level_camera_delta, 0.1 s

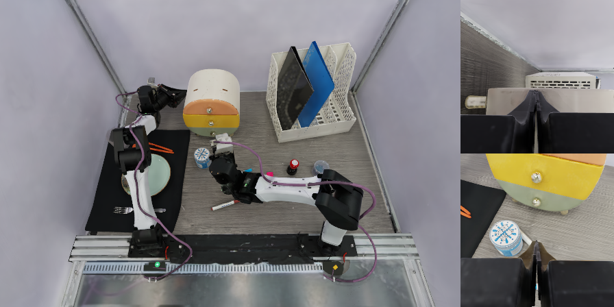R -63 783 456, -25 22 94, 97 -2 26, 0. L -228 830 796, 56 15 82, 22 -98 3, 0. Camera 963, -3 87 50, 100 3 0

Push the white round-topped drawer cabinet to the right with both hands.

R500500500500500500500 L495511501497499500500
